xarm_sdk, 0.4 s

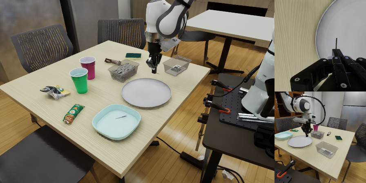R 505 -49 94, -3 0 -100, 16 99 0, 3. Camera 215 790 583, 35 -74 -58, -91 -42 -1
arm.set_servo_cartesian([504.9, -49.0, 94.1, -179.9, -1.7, 170.6])
arm.set_gripper_position(29)

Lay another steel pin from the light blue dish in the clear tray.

arm.set_servo_cartesian([484.2, -121.3, 105.1, -179.9, 0.1, 167.3])
arm.set_gripper_position(0)
